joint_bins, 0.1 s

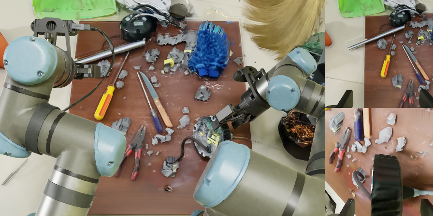R joints 65 -86 119 -91 -67 -56, 389 -120 106, -24 55 -80, 32 -73 -60, 87. L joints 72 -125 108 -98 -80 -16, 375 264 421, 47 1 -89, 0 -100 -1, 87. Camera -112 39 1263, 43 2 -90, 4 -100 0

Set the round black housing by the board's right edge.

128 128 129 127 128 128 255 128 128 128 128 128 128 254
